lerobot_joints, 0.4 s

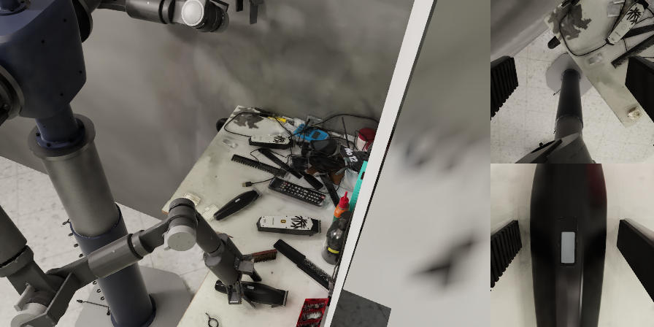R joints -59 75 69 -94 15 91 22, 634 -277 20, 48 0 -88, 0 -100 0, 69. L joints -5 104 55 80 84 -147 -157, 459 387 404, -1 -1 -100, 67 -74 0, 75. Camera 732 -804 1057, -16 67 -72, 97 23 0
{"right_j1.pos": -58.6, "right_j2.pos": 74.9, "right_j3.pos": 68.8, "right_j4.pos": -93.7, "right_j5.pos": 15.0, "right_j6.pos": 90.7, "right_j7.pos": 21.5, "right_grip.pos": 92, "left_j1.pos": -5.0, "left_j2.pos": 104.3, "left_j3.pos": 54.7, "left_j4.pos": 79.7, "left_j5.pos": 84.3, "left_j6.pos": -146.9, "left_j7.pos": -157.3, "left_grip.pos": 100}

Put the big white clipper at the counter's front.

{"right_j1.pos": -55.6, "right_j2.pos": 75.1, "right_j3.pos": 69.5, "right_j4.pos": -96.0, "right_j5.pos": 16.0, "right_j6.pos": 96.0, "right_j7.pos": 21.4, "right_grip.pos": 100, "left_j1.pos": -5.0, "left_j2.pos": 104.3, "left_j3.pos": 54.7, "left_j4.pos": 79.7, "left_j5.pos": 84.3, "left_j6.pos": -146.9, "left_j7.pos": -157.3, "left_grip.pos": 100}
